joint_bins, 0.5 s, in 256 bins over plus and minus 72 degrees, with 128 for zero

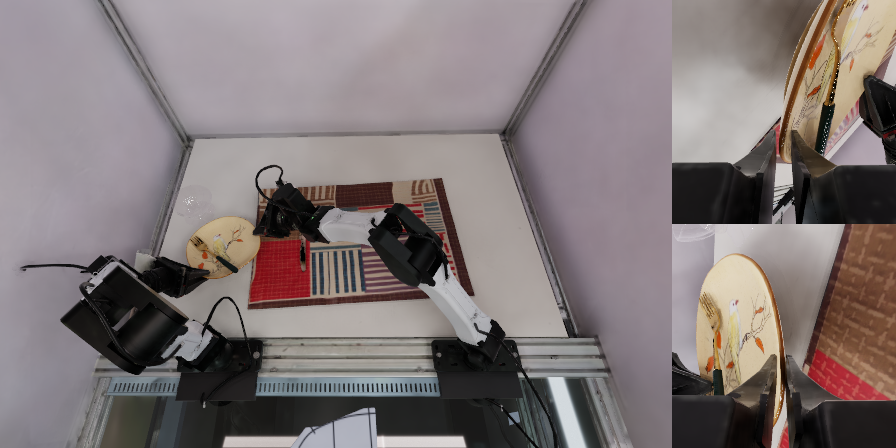R joints 54 139 100 7 -11 57, 326 243 62, 35 78 -51, 23 -60 -77, 4. L joints 54 79 35 -42 41 -10, 191 374 70, 58 -34 -74, 67 -31 68, 8. Camera -124 2 860, 51 3 -86, 0 -100 -3

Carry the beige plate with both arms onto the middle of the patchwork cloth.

115 96 92 131 124 125 0 78 98 124 135 117 76 0
